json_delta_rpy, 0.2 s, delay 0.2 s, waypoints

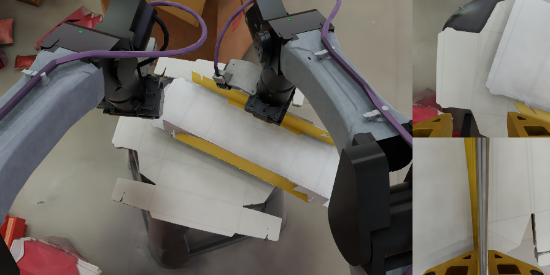R 421 -75 45, 2 0 -100, 93 -36 1, 3. L 383 152 106, 22 -1 -98, 0 -100 1, 35. Camera 118 7 700, 34 4 -94, 10 -99 0

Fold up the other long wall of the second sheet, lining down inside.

{"right": {"position": {"x": -0.6, "y": 10.9, "z": -14.2}, "rotation": {"roll": 0.0, "pitch": 1.3, "yaw": 13.4}, "grip": 0.00}, "left": {"position": {"x": 0.2, "y": -0.1, "z": -0.1}, "rotation": {"roll": 0.2, "pitch": 0.1, "yaw": 0.3}, "grip": 0.39}}
